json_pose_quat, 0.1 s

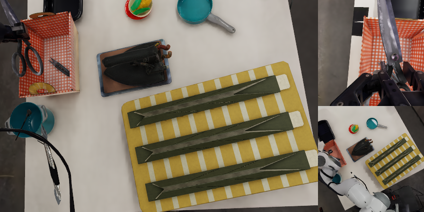R 738 309 186, 32 10 -94, 20 -98 -4, 34. Camera 441 -209 784, 16 18 -97, 3 -98 -18
{"arm": {"position": [0.738, 0.309, 0.186], "rotation": [0.035, -0.981, -0.097, -0.165], "gripper": 0.034}}

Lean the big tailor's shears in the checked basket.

{"arm": {"position": [0.740, 0.309, 0.144], "rotation": [0.034, -0.981, -0.097, -0.165], "gripper": 0.000}}
